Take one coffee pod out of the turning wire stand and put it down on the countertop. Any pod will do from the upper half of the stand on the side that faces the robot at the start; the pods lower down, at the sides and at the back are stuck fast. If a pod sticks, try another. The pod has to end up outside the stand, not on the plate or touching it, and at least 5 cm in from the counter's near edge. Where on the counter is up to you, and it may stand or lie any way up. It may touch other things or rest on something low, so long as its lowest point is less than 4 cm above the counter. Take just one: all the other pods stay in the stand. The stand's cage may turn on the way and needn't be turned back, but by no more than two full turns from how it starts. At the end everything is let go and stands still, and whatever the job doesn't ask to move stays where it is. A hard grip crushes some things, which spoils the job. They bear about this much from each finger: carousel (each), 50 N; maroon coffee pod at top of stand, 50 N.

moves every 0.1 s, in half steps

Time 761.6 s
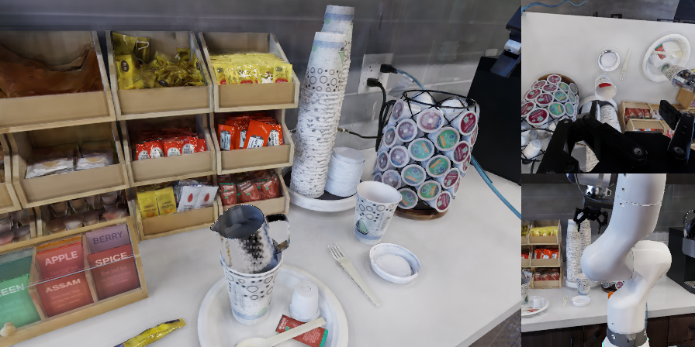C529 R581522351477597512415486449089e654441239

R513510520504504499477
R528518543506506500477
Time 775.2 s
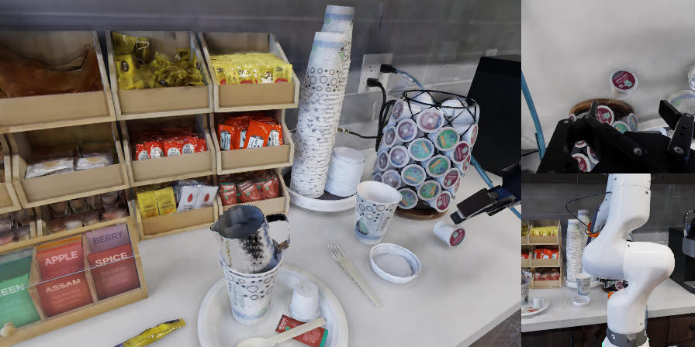C529 R607591374484588545406500466089e639451288

R511464466494504498500
R508478469494504500500
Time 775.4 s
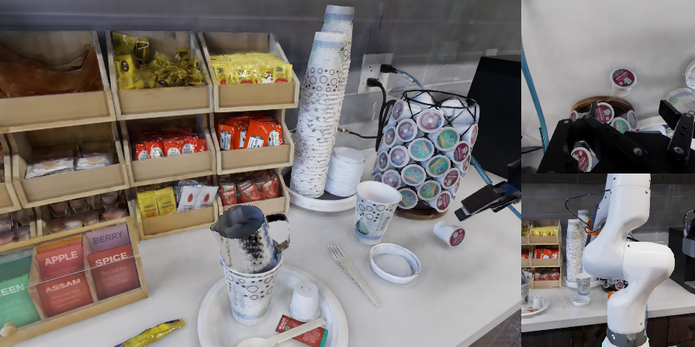C529 R607589373484588545406501466089e639449285

R505486472494504500500
R506490477494504500500
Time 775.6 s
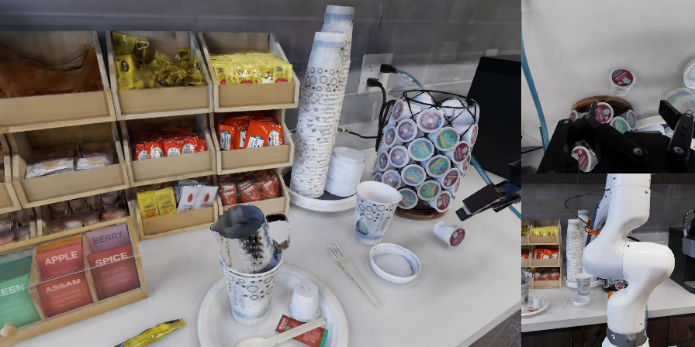C529 R607589373484588545406501466089e639449284

R506492479494504500500
R505490481494504500500
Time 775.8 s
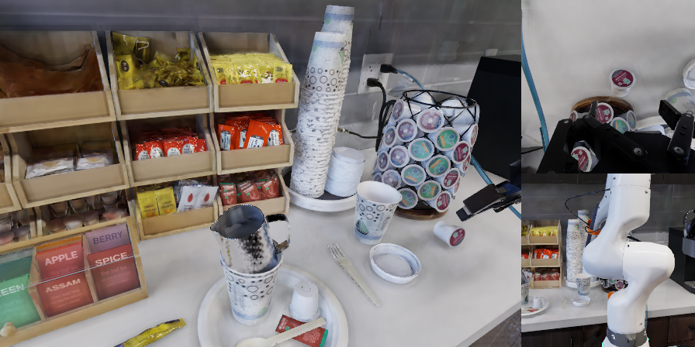C529 R607589372484588544406500466089e639448284

R505490481494504500500
R505490483
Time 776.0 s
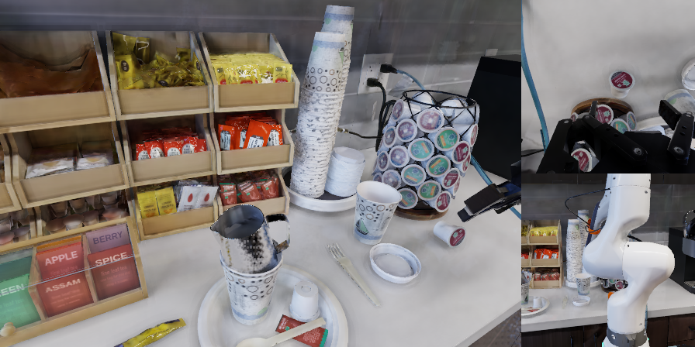C529 R608588372484589543406500466089e639448283

R504490486
R502494492
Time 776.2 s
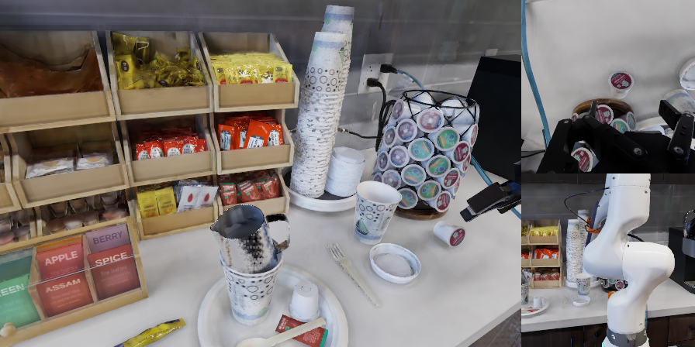C529 R608587370485589543406500467089e639447281

hold
hold
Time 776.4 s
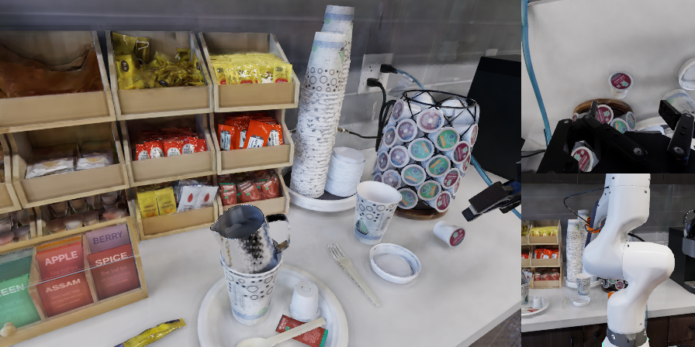C529 R608587370485589542406500467089e639447280

R499504504
R499504504
R497504503
R497504503
R497504503
R497504503
R497504503
R497504503
R497504503
R497504503
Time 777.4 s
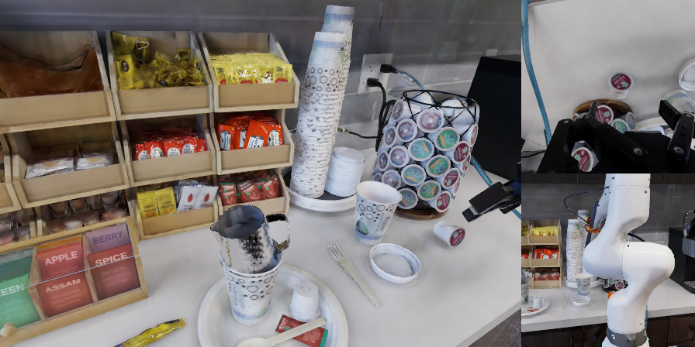C529 R608587370485589542406500467089e639447280

R497502503
R498502506
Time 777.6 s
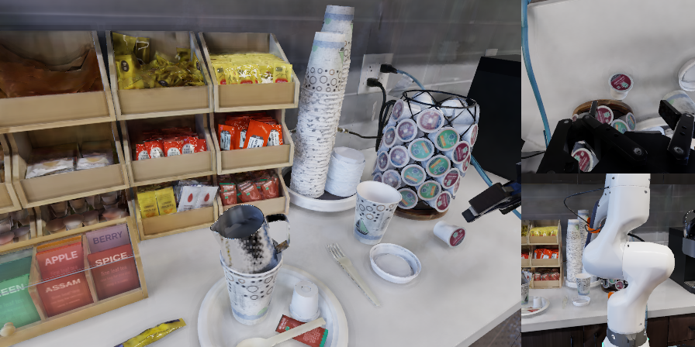C529 R608587370485589542406499467089e639447280

R498500506
hold
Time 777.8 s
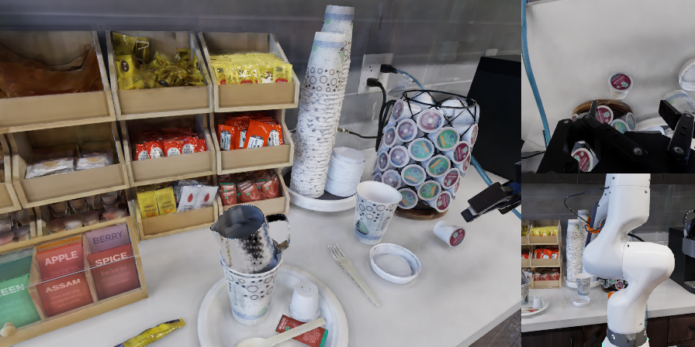C529 R608587370485589542406499467089e639447280

hold
hold
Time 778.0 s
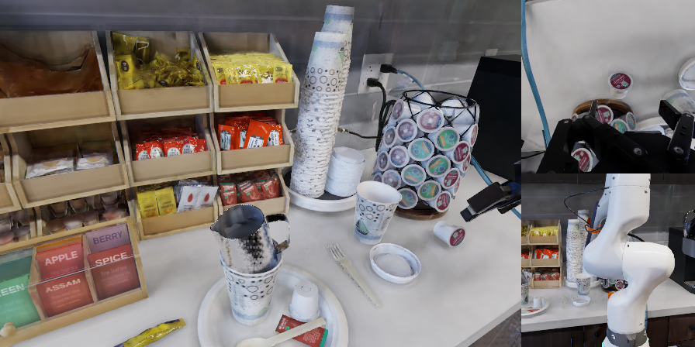C529 R608587370485589542406499467089e639447281

hold
hold
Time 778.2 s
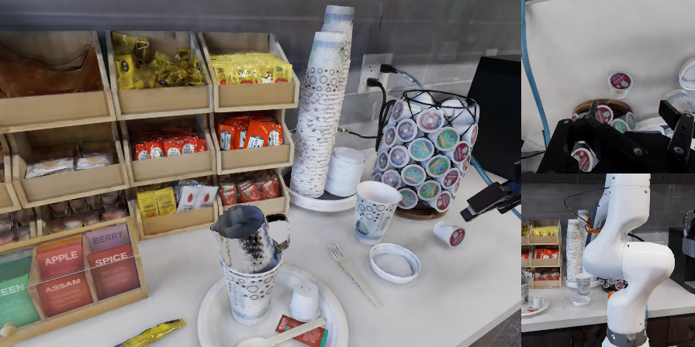C529 R608587370485589542406499467089e639447281

done
